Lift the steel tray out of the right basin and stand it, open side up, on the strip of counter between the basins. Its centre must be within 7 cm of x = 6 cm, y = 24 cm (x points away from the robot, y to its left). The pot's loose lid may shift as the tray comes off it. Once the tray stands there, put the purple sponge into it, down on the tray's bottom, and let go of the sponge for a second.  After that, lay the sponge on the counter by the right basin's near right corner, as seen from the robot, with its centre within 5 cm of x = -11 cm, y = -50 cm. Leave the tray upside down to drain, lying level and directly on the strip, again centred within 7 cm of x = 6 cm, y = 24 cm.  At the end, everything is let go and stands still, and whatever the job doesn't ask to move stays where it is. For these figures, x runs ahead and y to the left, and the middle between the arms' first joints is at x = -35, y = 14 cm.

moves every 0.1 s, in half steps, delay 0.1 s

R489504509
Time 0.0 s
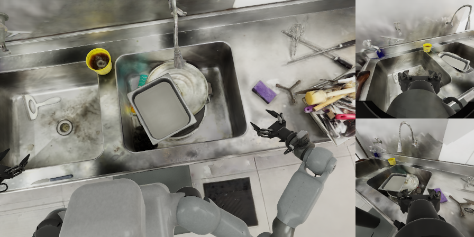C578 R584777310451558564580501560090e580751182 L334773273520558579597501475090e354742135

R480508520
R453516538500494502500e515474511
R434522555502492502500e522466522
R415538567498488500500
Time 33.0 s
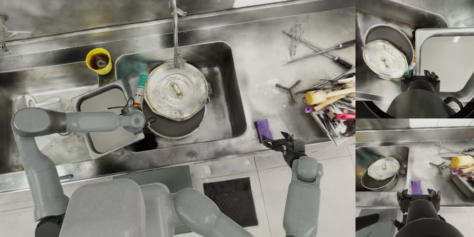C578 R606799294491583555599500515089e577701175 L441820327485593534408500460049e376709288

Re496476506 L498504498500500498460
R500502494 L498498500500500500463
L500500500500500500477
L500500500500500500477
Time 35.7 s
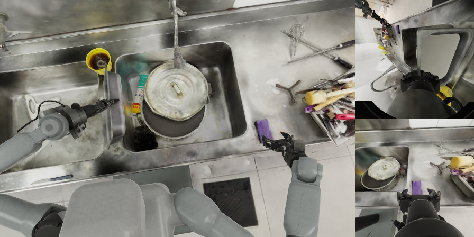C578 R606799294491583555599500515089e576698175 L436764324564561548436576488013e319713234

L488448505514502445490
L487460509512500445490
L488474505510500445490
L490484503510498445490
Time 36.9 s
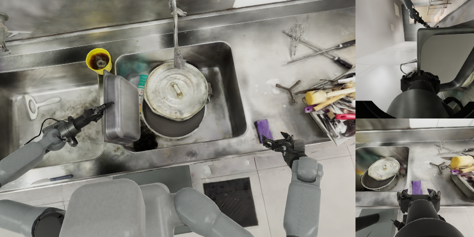C578 R606799294491583555599500515089e576698175 L429771323586491550510599500013e316729225

L446504498504498500490
L444502497e494480476
L445506494500500502490e494478480
L460500497
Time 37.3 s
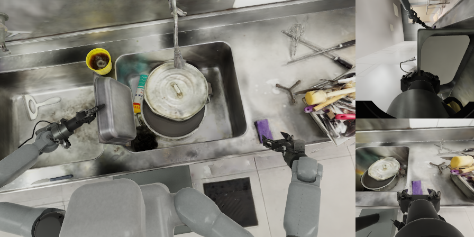C578 R606799294491583555599500515089e576698175 L419775322586492550509600501013e316727222

L470496500
L486490503
L492490503
L496488502
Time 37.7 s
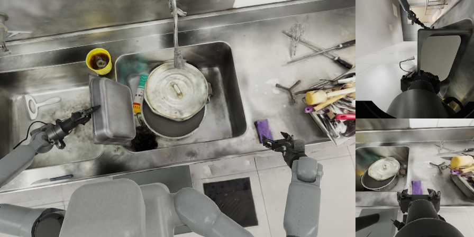C578 R606799294491583555599500515089e576698175 L414776321586493550508600500013e315726220

L496488502
L496488502
L496488502
L498488504
L498490504
L500492502
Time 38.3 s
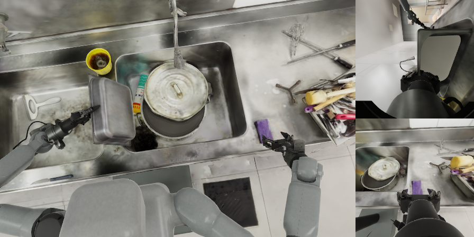C578 R606799294491583555599500515089e576698175 L414776321586492550509600500013e315726220

L500494502
L500494502
L500496502
hold
hold
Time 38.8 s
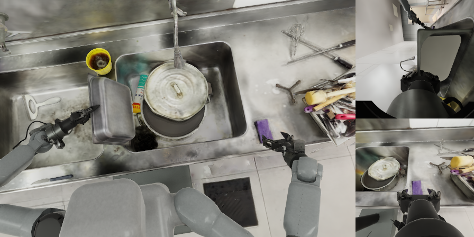C578 R606799294491583555599500515089e576698175 L414775322586492550509600501013e315726220

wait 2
L496500500502500500514
L492500499
L484506497500500500520
L474512496498500498511
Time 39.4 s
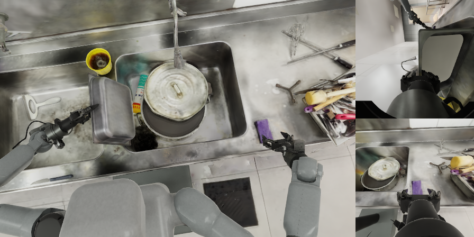C578 R606799294491583555599500515089e576698175 L414774321586490550510599502027e315726220

L468514497498498496523
L466518497500498496518
L465520495500500494530e501496508
L465524495498500494520e501494514
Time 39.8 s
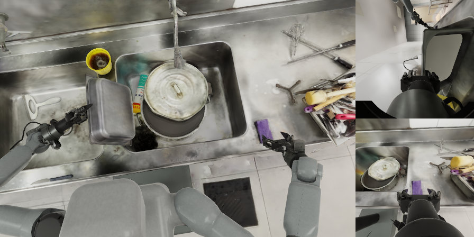C578 R606799294491583555599500515089e576698175 L408773321585485550515599504055e315726219

L467528495498500494530
L465530495498498494520
L461550493498498494512
L459564491
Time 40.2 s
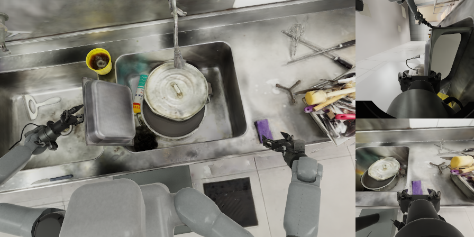C578 R606799294491583555599500515089e576698175 L402775320584479550522597505089e316726222

L459582493e510510543
L461586493494500504500e512510547
L471590494495500512500
L475592494493500519500
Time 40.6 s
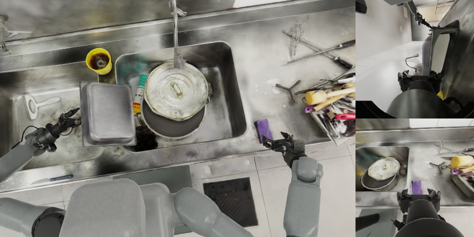C578 R606799294491583555599500515089e576698175 L395786319584478550523597505090e317729229

L485590493492500525500
L491588493492500529500
L499580492492502529500
L501574492492502527500e506486520
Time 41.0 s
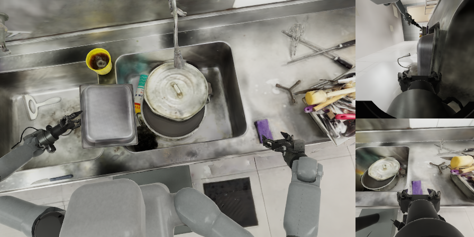C578 R606799294491583555599500515089e576698175 L393800319586492551508600503090e318730231

L504564494494500525500e506486524
L503560492494500523500
L503554492493502517500
L505552490493502515500
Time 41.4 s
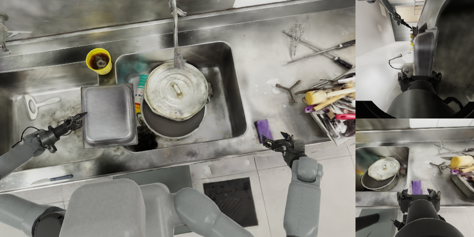C578 R606799294491583555599500515089e576698175 L393809320586505551494600501090e319728234

L503546490493502513500
L501538488495502510500e505492516
L501528488495502508500e505492516
L501522490494502504500
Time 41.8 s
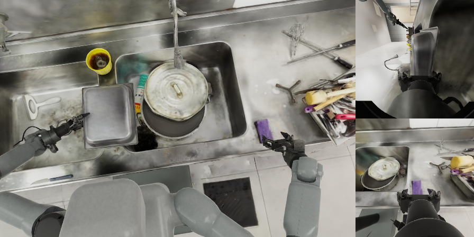C578 R606799294491583555599500515089e576698175 L394813320585510551488599500090e320727236

L499520490
L499520490
L501520488
L501520488
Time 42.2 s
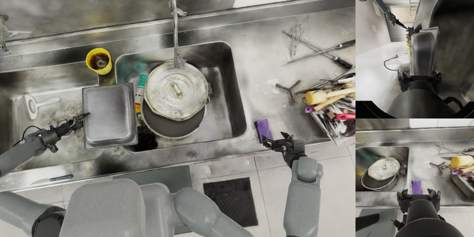C578 R606799294491583555599500515089e576698175 L394814320585511551488599500090e320727237

L499518490
L499514492
L500510496
L498504498
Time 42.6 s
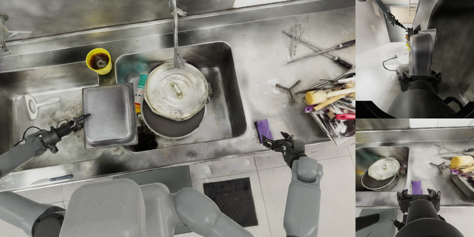C578 R606799294491583555599500515089e576698175 L394815319586512550487599498090e320727237

hold
hold
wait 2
L487500493
L477498488
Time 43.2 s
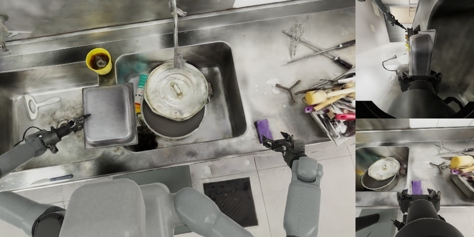C578 R606799294491583555599500515089e576698175 L393816318586513550487599498090e320727237

L452490476
L437484465
L425466462
L429448464
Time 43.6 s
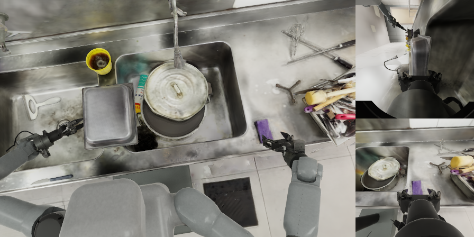C578 R606799294491583555599500515089e576698175 L384814312586513549486599497090e317725230

L448442476
L471450484
L490470495
L498486500
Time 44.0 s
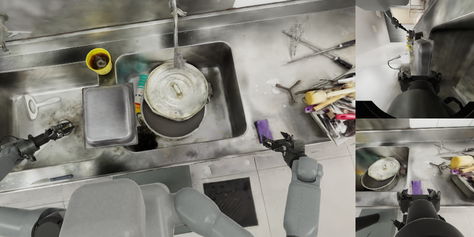C578 R606799294491583555599500515089e576698175 L374805307586513550486599498090e315721216

L504498500
L504498500
L504498500
L504498500
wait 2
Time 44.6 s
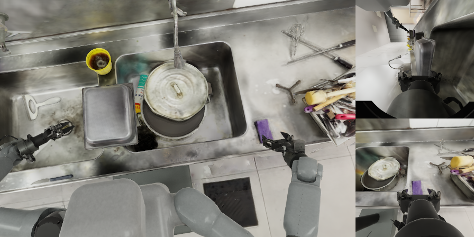C578 R606799294491583555599500515089e576698175 L374804307586513550487599498090e315721215

hold
hold
hold
hold
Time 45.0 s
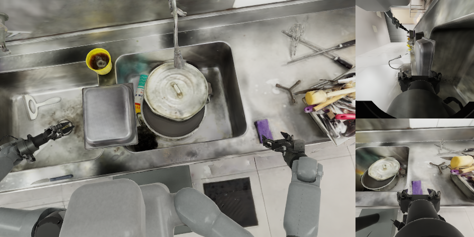C578 R606799294491583555599500515089e576698175 L374804307586513550487599498090e315721215

hold
hold
hold
hold
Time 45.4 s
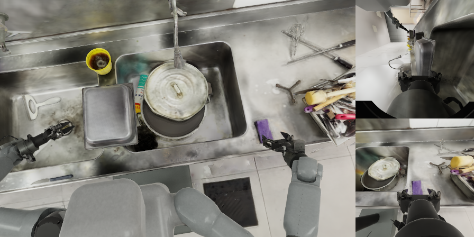C578 R606799294491583555599500515089e576698175 L374804307586513550487599498090e315721215

hold
hold
hold
